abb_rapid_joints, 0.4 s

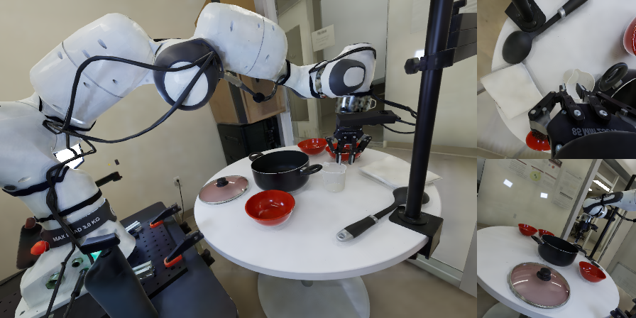R joints -32 69 24 -48 -20 108 -54, 716 -260 108, -9 9 -99, -63 77 13, 32. Camera 128 -522 399, 51 80 -33, 77 -59 -23
MoveAbsJ [-32.2,69.5,23.5,-48.1,-19.6,108.4,-53.9], vmax, fine, tool0;
g_MoveTo 32.1;

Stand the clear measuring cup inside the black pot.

MoveAbsJ [-31.2,73.0,23.0,-44.8,-19.8,109.9,-54.3], vmax, fine, tool0;
g_MoveTo 31.5;
